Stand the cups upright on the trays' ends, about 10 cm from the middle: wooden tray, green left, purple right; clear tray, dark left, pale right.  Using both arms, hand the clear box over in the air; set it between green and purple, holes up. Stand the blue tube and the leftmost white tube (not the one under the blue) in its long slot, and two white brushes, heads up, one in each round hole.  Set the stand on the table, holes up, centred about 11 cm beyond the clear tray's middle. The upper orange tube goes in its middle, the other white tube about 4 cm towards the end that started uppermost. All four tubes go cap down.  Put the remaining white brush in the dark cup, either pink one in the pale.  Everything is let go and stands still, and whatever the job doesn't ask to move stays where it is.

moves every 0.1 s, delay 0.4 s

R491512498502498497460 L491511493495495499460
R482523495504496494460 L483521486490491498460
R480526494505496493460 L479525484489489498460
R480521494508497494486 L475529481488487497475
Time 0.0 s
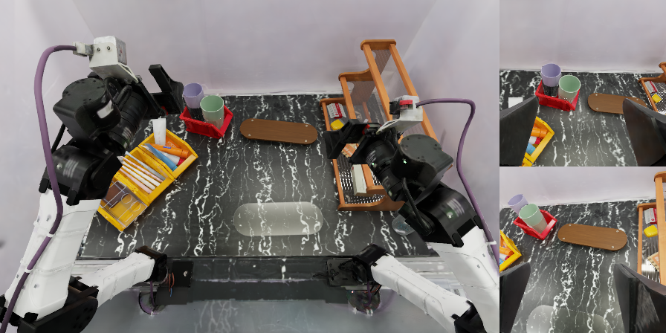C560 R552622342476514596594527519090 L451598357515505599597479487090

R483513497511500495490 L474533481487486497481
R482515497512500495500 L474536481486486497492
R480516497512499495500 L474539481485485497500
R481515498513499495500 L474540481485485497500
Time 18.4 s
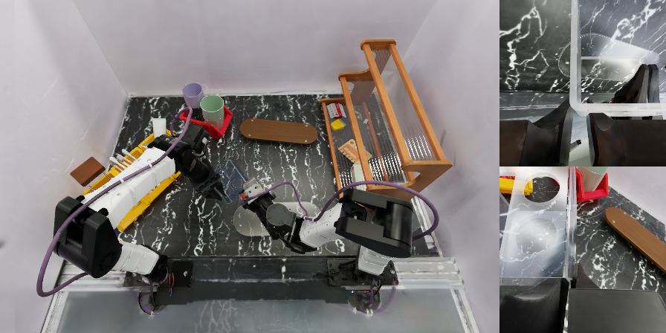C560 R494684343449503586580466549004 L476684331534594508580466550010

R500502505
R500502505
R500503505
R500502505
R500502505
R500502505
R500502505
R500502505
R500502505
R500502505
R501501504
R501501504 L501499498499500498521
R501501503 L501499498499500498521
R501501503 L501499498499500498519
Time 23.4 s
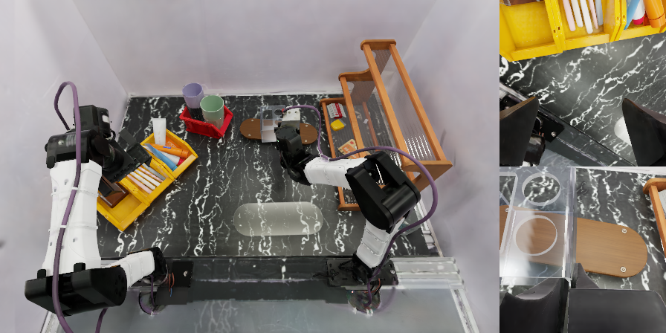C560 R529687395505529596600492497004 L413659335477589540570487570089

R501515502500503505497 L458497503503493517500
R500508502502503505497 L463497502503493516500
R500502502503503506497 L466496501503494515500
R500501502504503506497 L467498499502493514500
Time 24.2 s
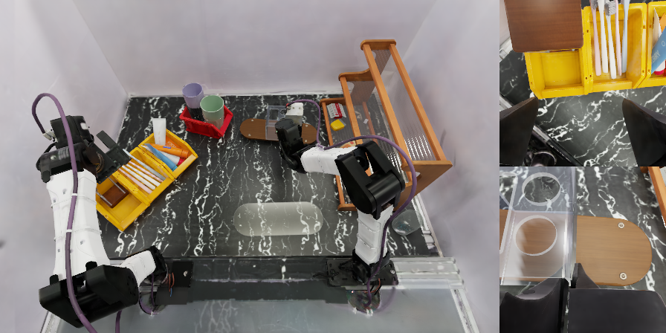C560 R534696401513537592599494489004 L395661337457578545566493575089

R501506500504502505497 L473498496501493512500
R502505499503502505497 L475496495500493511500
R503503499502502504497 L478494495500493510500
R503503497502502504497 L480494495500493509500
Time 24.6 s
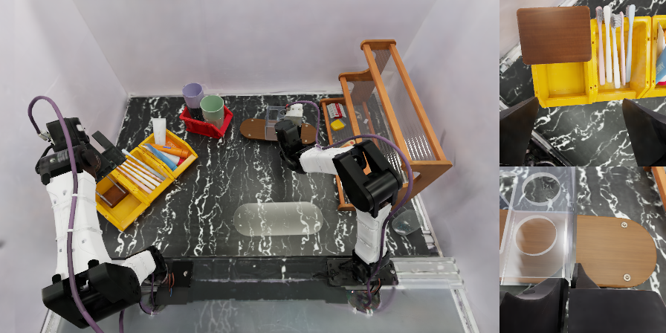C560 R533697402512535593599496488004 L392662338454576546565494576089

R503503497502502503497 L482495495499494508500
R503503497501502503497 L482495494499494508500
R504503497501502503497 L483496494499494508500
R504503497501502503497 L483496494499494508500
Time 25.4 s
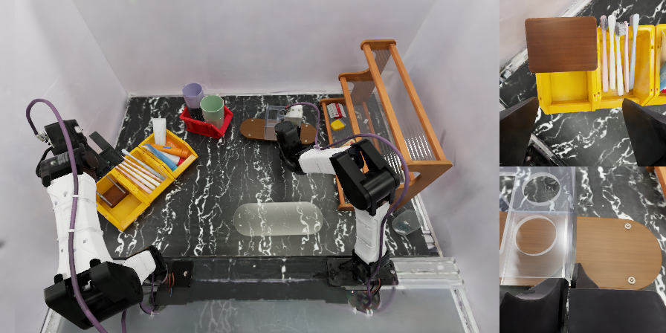C560 R533698403512534593599497488004 L390661338451574547565494576089

R504503497501502503497 L484496494499494508500
R504503497501502503497 L484496494498494508500
R504503497501502503497 L485497494498494507500
R503502497501502503497 L488497495499495506500
R503502498 L490498495499496504500
R502501498 L491498496499496504500
R502501498 L491498495499496504500
R502501498 L492498496499497504500
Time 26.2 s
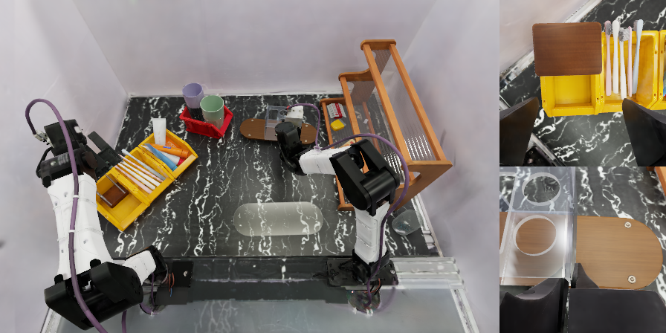C560 R533698402512533594599499488004 L388661338448573546563496577089

R502501498 L492498496499497503500
R502501498 L492499496499497503500
R502501499 L493499496499497503500
R502501499 L494499497499497503500
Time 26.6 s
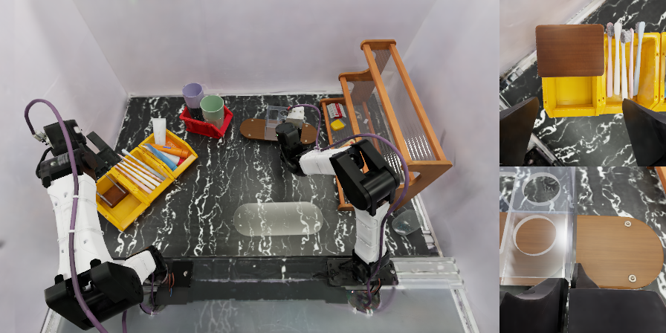C560 R533698402512533594599500488004 L388661337448572545563497578089

R502501499 L494499497499497503500
R502501498 L494499497499497503500
R502501499 L494499497499497503500
R502501499 L494499497499497503500
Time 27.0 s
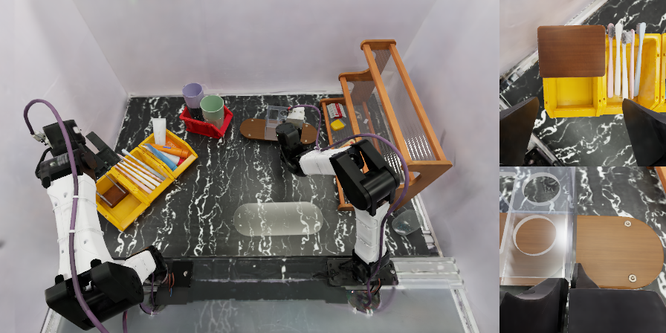C560 R533698402512533594599500487004 L387661337447572545563497578089

R502501499 L494499497499497503500
R502501499 L496499498499498502500
R502501499 L497499499
R502501499 L499500499
R502501499
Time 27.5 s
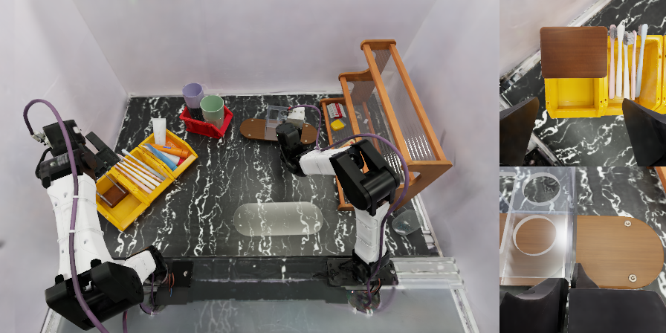C560 R533698402512533594599501487004 L386661337446571544561498579089

R502501499
R502501499499501499538 L494506503
R502501499499501499538 L489512507498501501500
R502501499499501499532 L484518510
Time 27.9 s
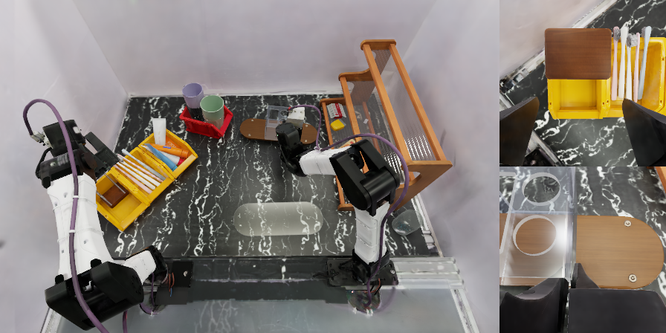C560 R533698402512533594599501487004 L386661337445571543561499579089

R501501498 L482521513
L483520515
L484518517501503500500
R498496484 L488513516502503500500
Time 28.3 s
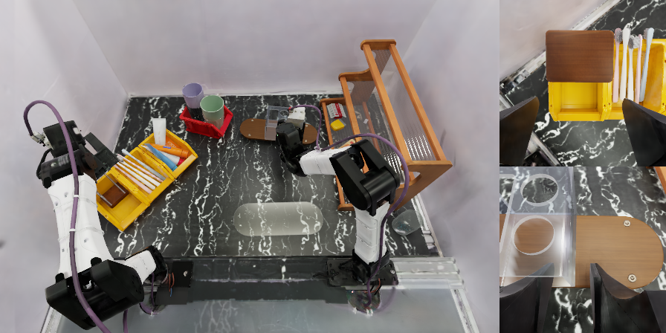C560 R533698402512533594599501486041 L384663337444571542560501580089

R496491470 L491510514502503500500
R495489466 L495506511502503499500
R490473465503497498500 L497503508502503499500
R488463467507495497500 L498503506
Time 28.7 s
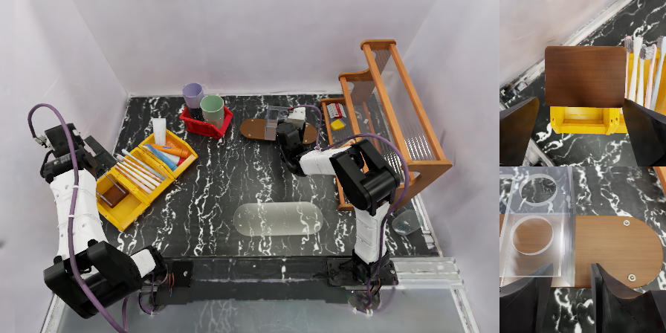C560 R534699402513533593599501486041 L379670340443572540560503580089

R492466468507495495500 L500503504
R494462470509493491500 L501503504
R495457474512490489500 L501504503
R496456477513490488500 L501504503
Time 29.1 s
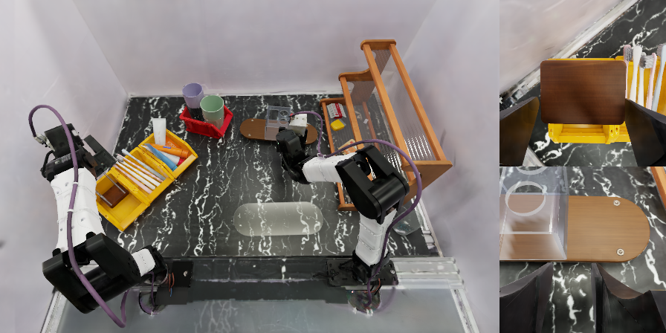C560 R534695390513533593599499487041 L377670342443571542561502579089

R495451477515488486500 L502504503
R492448477517487485500 L502504502
R492457481514488487500 L502504502
R490459482516487485500 L501504502500501498460
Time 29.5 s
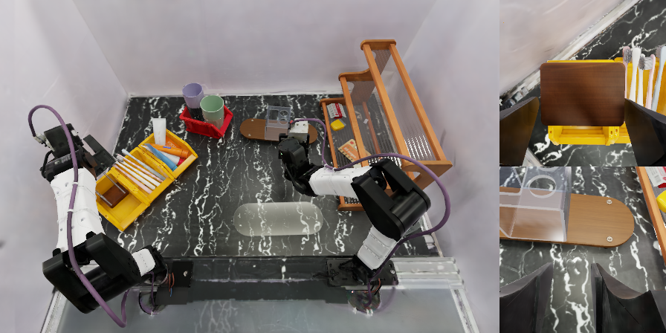C560 R535687381509526596599491494041 L377670342443570542561502579089

R488459483517486484500 L501503503500501498460
R485462481518484481540 L501503503500501498460
R481459482520481481540 L501503502500501498460
R478459485521480481533 L501503502500501498460
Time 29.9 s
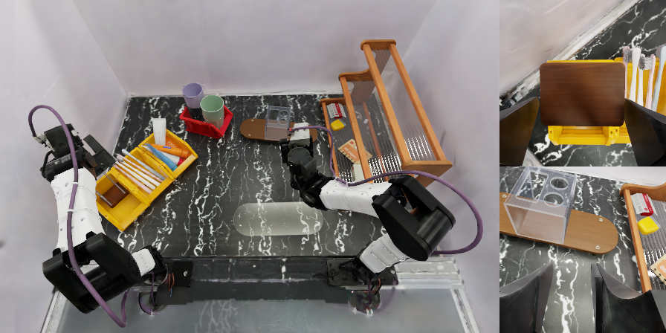C560 R536677375502513599598479501041 L377670342443570543561502579079

R476461486522480481506 L501503502
R473463487522479480500 L501490502
R472464488523478480500 L502478502
R471466488523478480500 L502465502
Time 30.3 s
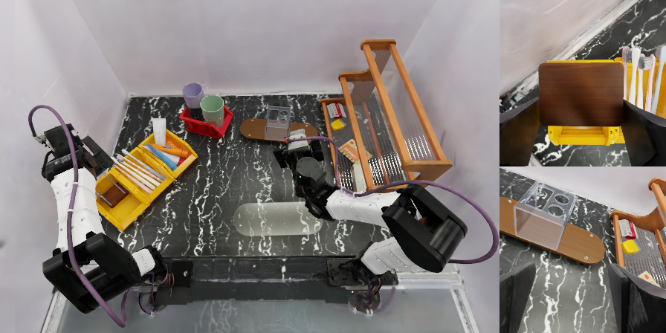C560 R535671371492502600593464508081 L377670342443570543561502579079

R471467488524478481500 L501453502
R472468488524478481500 L501448502
R472470487523479480500 L502450500
R474474488523479479500 L505454498
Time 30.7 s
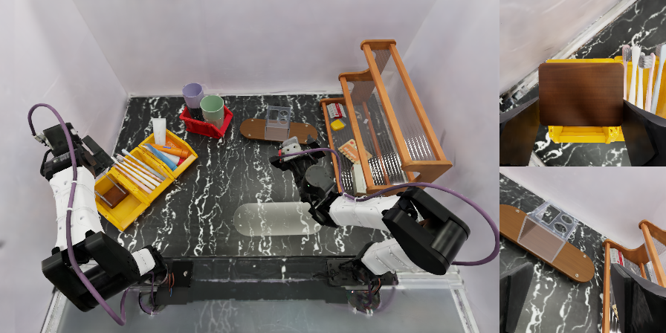C560 R530665368473489596581444516084 L377666342444572541562502579079

R474476488523480479500 L508456497501500498490
R476478488521481481500 L521463494506500495490
R476480488520482483500 L534469492510499492490
R477482487518483484500 L545475491513499489490
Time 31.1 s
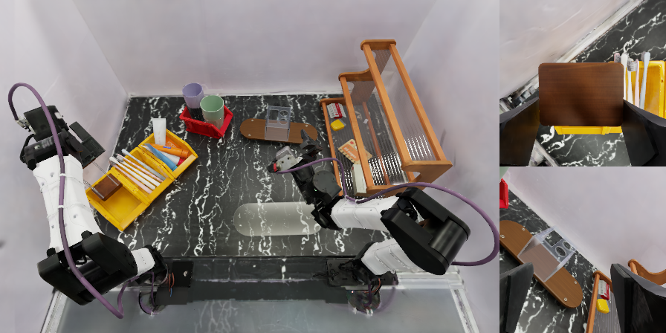C560 R525659366457480588569430518084 L376654343444571543562502579079

R479484488518484485500 L553474491516499488490
R479485489517484485500 L553472492519498488490
R480485489517485486500 L552473492520496487490
R482486491514487489500 L538479495516496490490
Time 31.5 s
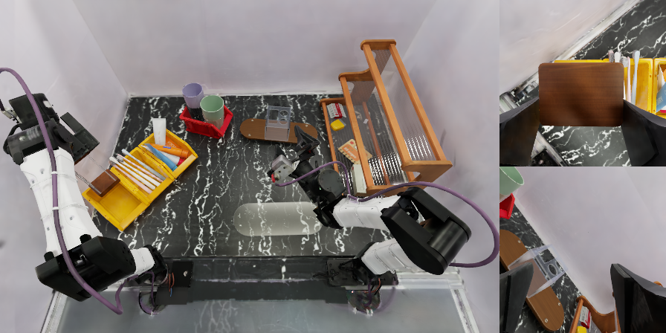C560 R521656364442476578555418516084 L382647341447572544561497579079

R481487492515487489500 L538485497514495487490
R479487493516486488500 L539490499513494484490
R479487495516486488500 L540492500512494483490
R475488498518484486500 L541493500511493479490
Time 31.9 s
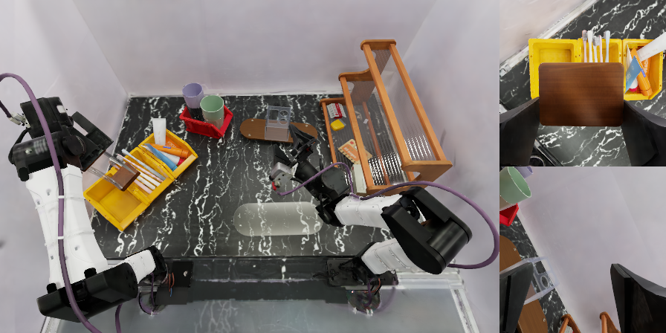C560 R518654363432476569543411512084 L397640339453569555561479577079

R472489499520483484500 L541496501509491476490
R467496503521481482500 L539501505506490472490
R465503505522480480500 L539504509504491470490
R462511509521480480500 L534507513502491468490
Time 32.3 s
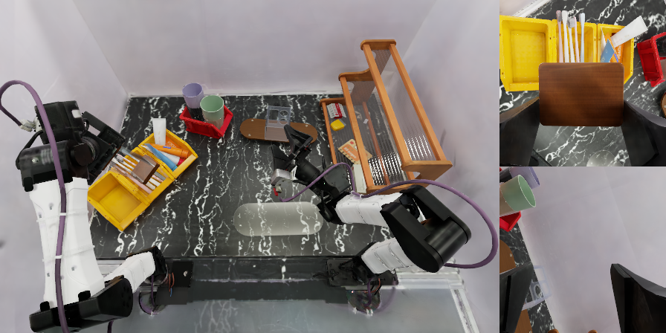C560 R515653362422477558532405506084 L410639339462570561554463576079

R462516511521481480500 L532508515500492467490
R465516510519482482500 L531510516498493467490
R469515508518484484500 L530512516497494467490
R476511505515486488500 L529513516496494467490
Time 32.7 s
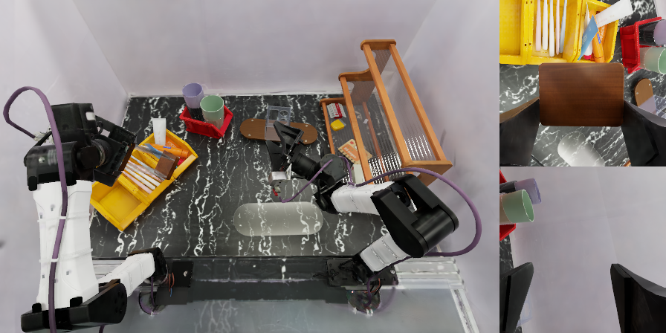C560 R507656366411483543516401494084 L419642341475577559538451579079

R480508503512488490500 L528513516495495466490
R485505500509491493500 L529510517496495466490
R489502499506493495500 L529509518496496466490
R491500498505495497500 L531508519497496466490
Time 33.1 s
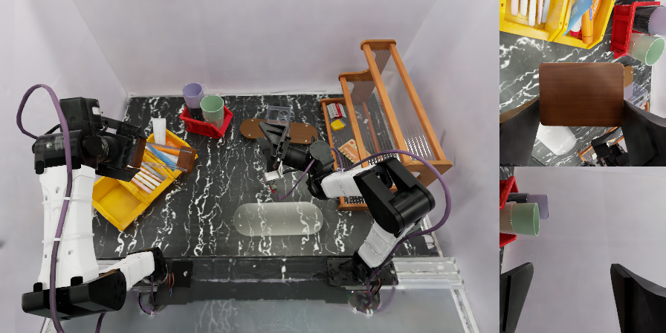C560 R501660370406490532505402483084 L424647345490583554522448583079

R492500499503495498500 L531506520498496465490
R493499500503496499500 L531505521498496465490
R493499500503496499500 L530503521498496464490
R493499500503496499500 L531502521498496464490
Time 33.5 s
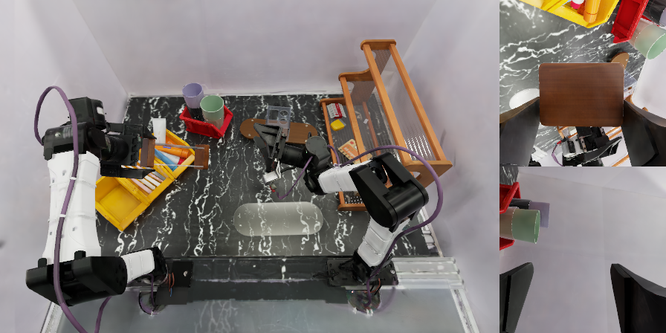C560 R499662370404493527501402478084 L430654348510588547503453588079

R493498500503496499500 L530500520498496464490
R493497500503496499500 L525494516499497471490
R493497500503496499500 L523491514500497473490
R493498501503496499500 L521490513500498475490
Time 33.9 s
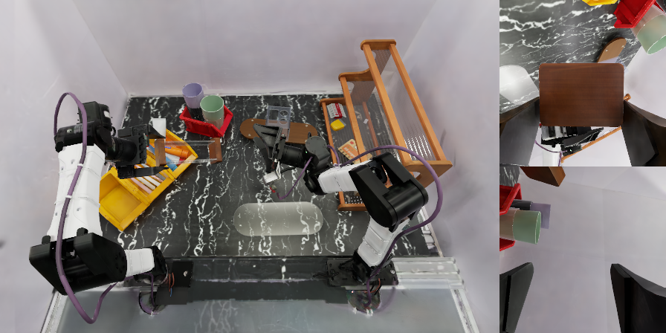C560 R499662370404493526501402478084 L435660353531585543487459590079

R493498501503496499500 L521492511500498475490
R493498501503497499500 L518491508499499479490
R494498501503497499500 L517489507500499480490
R494498500503497499500 L516487507500500481490
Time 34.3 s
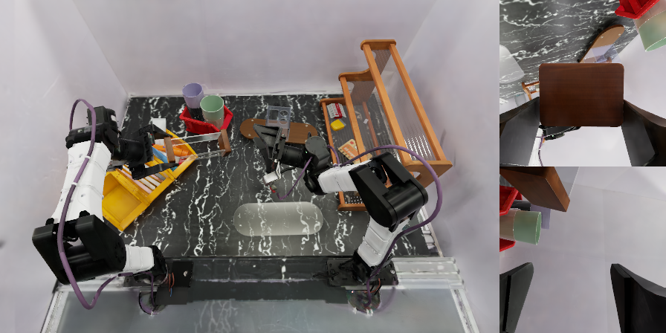C560 R499662370404493526501402478084 L440664357544579542476465591079

R494498500503497499500 L517489506500500480490
R494498501503497499500 L517491506499500480490
R494498501503497499500 L517491505499500480490
R494498501503497499500 L516488504500501482490
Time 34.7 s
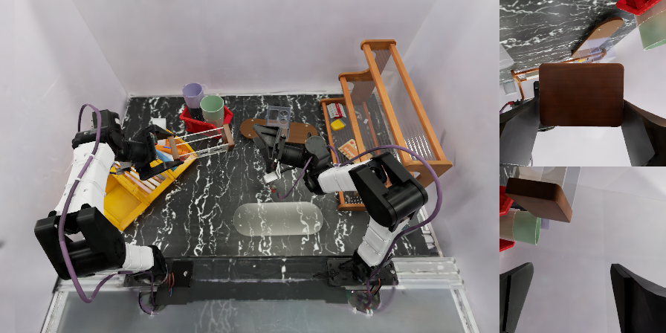C560 R499662370404493526501402478084 L442666360552574542469470590079

R494498500503497499500 L515486503501501484490
R494498500502497499500 L513484501501502486490
R494499500502497499500 L512484500501502488490
R494499500501497499500 L512484499501502489490
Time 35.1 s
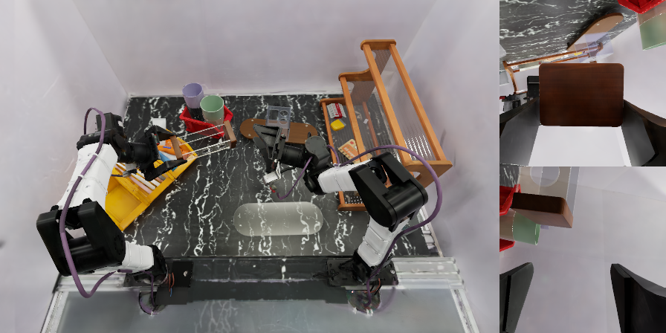C560 R499662370404493526501403478084 L443668361557571542465475590079

R495499500501497499500 L512485499500502489490
R495499500501497499500 L511485499500502489490
R495500500501497499500 L511485498500503489490
R495499500502497499500 L511485498501503489490
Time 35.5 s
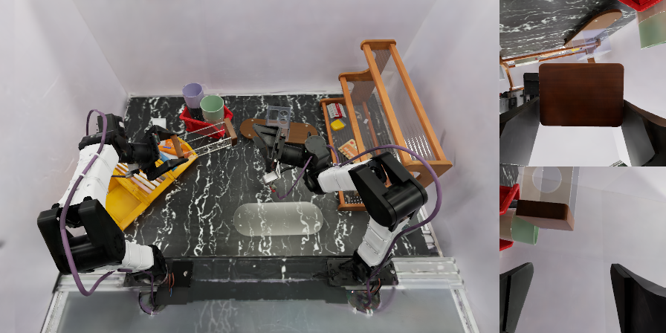C560 R498661370404493526501403477084 L443668362558570543464475590079

R495499500502497500500 L511485498501503489490
R495499500502498500500 L511485498501503489490
R496500500 L511485498501503490490
R496497499502498500500 L511485498501503490490
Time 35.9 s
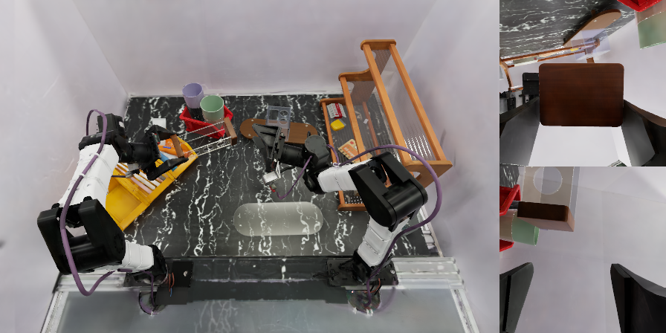C560 R498661370403494525501403477084 L443668362558570543463475590079

R496497499502498500500 L511485498501503490490
R496497499502498500500 L511485498501503490490
R496497499502498500500 L511485498501503490490
R496497499502498500500 L510486498501503490490
R496497499502498500500 L509487498501502491490
R496497499502498500500 L507489499500502493490
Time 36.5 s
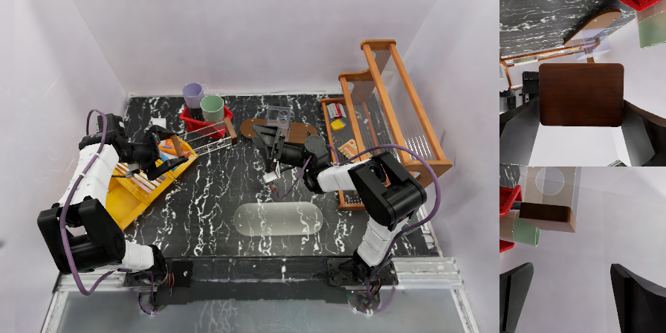C560 R498662370403494525500403478084 L444667362559569543464476590079

R496498499 L505491499500501495490
R497500499 L504492499500501496490
R498501499 L504492499501501496490
L504492499501501496490
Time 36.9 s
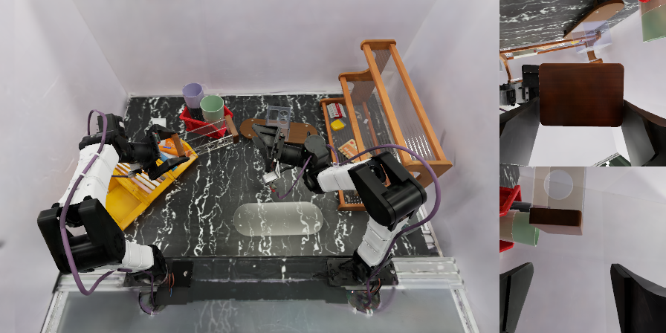C560 R498661370403494525501403477084 L445666362562566542463477590079

L504492499501501496490
L504492499501501496490
L504492499501501496490
R496501502500499500500 L504492499501501496490
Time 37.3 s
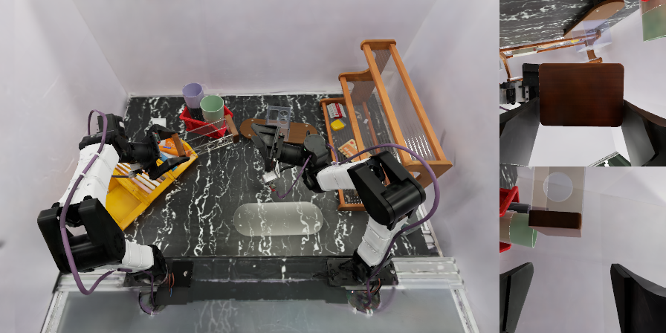C560 R497661370403494524501403476084 L445666362562566542463477590079

R493502504 L504493499501501497490
R491502506500498501500 L503494499
R491503505 L502496499
R492502502 L501496499
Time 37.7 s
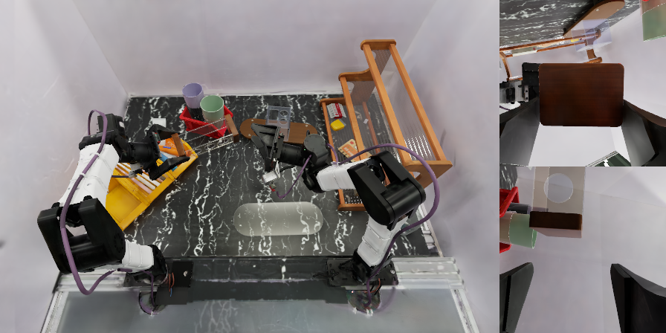C560 R497661370403493523501403476084 L445665362563565542463478590079

R492499500500498501500 L501496499
R490498500501497502500 L501497500
R490498500501497502500 L501497500
R492499499 L501497499
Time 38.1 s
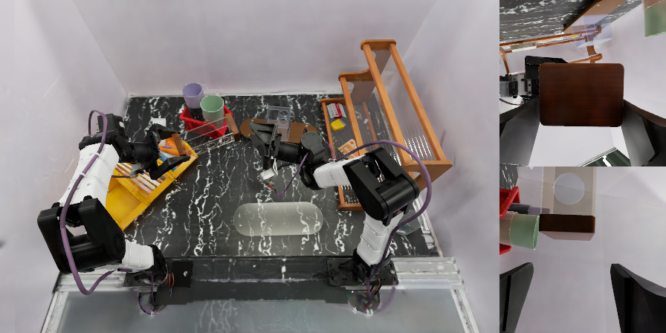C560 R495663373403494523501403476084 L446665362564564542463478590079

R495498496 L501497499
R496496495 L501497500
R496495496 L501497499
R496495496 L501497499
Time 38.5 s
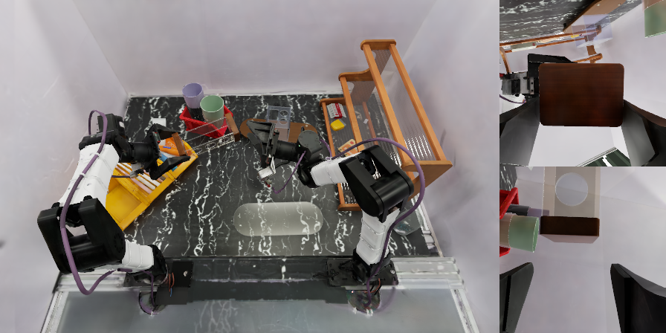C560 R494664374403493522501403475084 L446665362564564542463479590079

R496496496 L501497499
R497496496 L501497500
R497496496 L501497499
R497497496 L501497499
R497497496 L501497500
R497497496 L501497500
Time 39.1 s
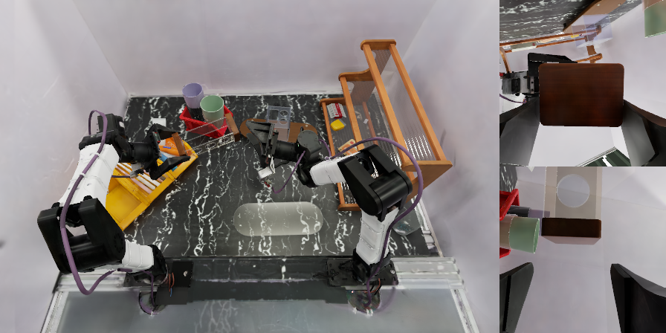C560 R493663374402493521501403475084 L446665362564564542463479590079

R497497496 L501497500
R497497496 L501497500
R497497496 L501497500
R498498498 L501497500
L501497500
L501497500
L501497500
L500497500
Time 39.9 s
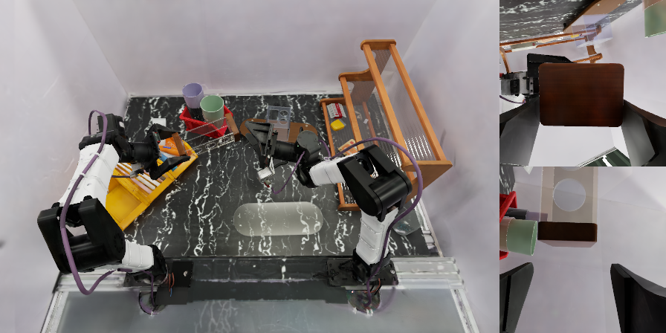C560 R492663373402492520503403475084 L446665362564564542463479590079

L500497499
hold
hold
hold
hold
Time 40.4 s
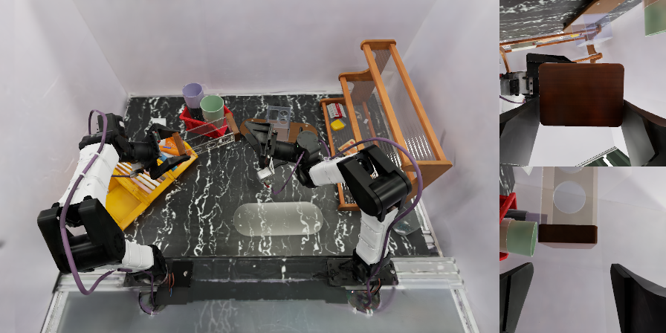C560 R492663373402492520503403475084 L446664362564564542463478590079

R491501502
R483502503
R482503504
R483504505
R487504507499503500500
R489504509498504500500
R489506508498504499500
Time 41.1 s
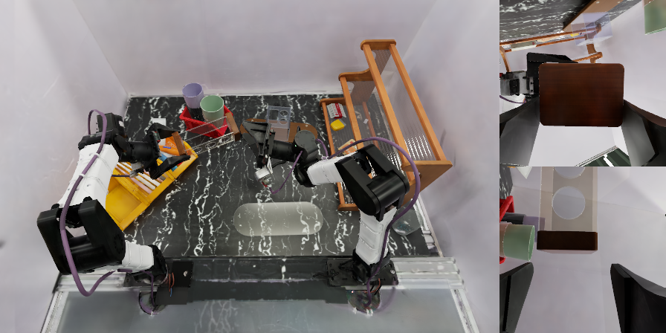C560 R488662373402491517504404474084 L446664362564564542463478590079

R491507508498503499500
R492506508498503499500
R493506509497503498500
R492506508497503498500
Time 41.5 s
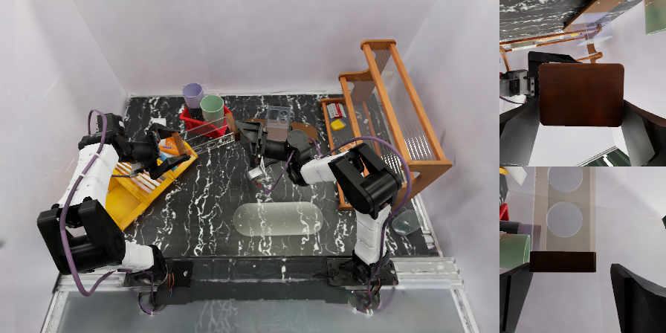C560 R483661373402489517506404473084 L446664361565564542463478590079

R494507507497503498500
R496508506497503498500
R499510506497503498500
R500510506497503498500
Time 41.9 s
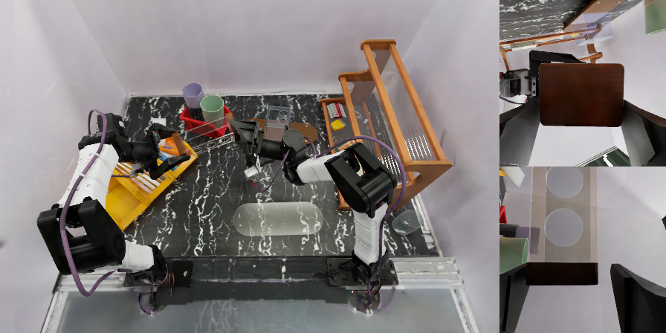C560 R481661374402489517506404473084 L446664361565564542463478590079

R500508506498503498500
R500508505498503498460
R500507505498503498460
R500507505498503498460
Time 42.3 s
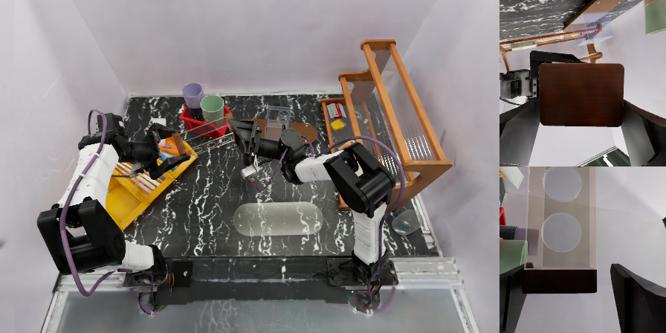C560 R480661374402489517506404473084 L446664361565564542463478590079

R500504503499502499460 L499503501
R500504504499502499460 L499503501
R500504504499502499460 L499503501
R500504503 L499503501
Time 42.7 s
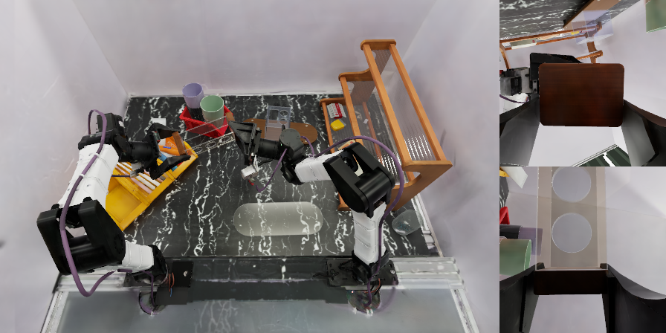C560 R480662375402490518505403475060 L446663361565563542463478590079

R500504504 L499503501
R500504504 L499503501
R500504503 L499503501
R500504504 L499503501
R500504503 L499502501
R500504503 L499503501
R500504503 L499503501
R500504504 L499502501
R500504503 L499502501
R500504503 L499502501
R500504503 L499502501
R500504503 L499502501
R500504503 L499502501
R500504503 L499502501
R500504503 L499502501
R500504503 L499502501
R500503503 L499502501
R501503503
R501503503
